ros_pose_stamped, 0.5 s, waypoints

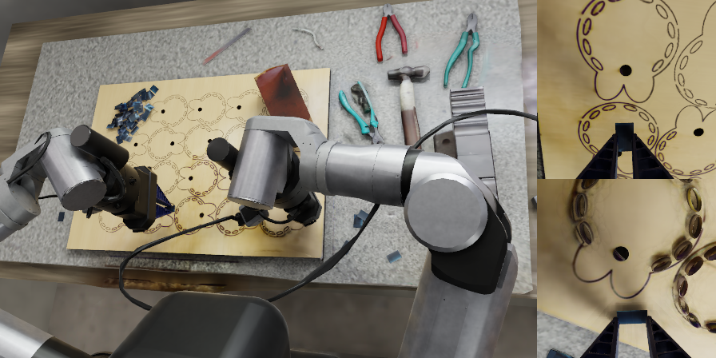R 351 -30 31, 1 0 -100, 87 50 1, 23. L 320 261 69, 0 0 -100, 99 13 0, 13. Camera 143 -203 870, 28 29 -92, 8 -96 -27
right_pose: {position: {x: 0.3506, y: -0.0304, z: 0.0313}, orientation: {x: 0.500, y: 0.866, z: 0.002, w: 0.002}}
right_gripper: {position: 0.0233}
left_pose: {position: {x: 0.3204, y: 0.2609, z: 0.0686}, orientation: {x: -0.660, y: -0.751, z: -0.002, w: 0.001}}
left_gripper: {position: 0.0128}

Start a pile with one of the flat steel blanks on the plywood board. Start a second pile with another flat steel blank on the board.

right_pose: {position: {x: 0.3352, y: -0.0560, z: 0.0632}, orientation: {x: 0.599, y: 0.801, z: -0.001, w: 0.000}}
right_gripper: {position: 0.0367}
left_pose: {position: {x: 0.3141, y: 0.2272, z: 0.0738}, orientation: {x: -0.661, y: -0.751, z: -0.002, w: 0.001}}
left_gripper: {position: 0.0000}
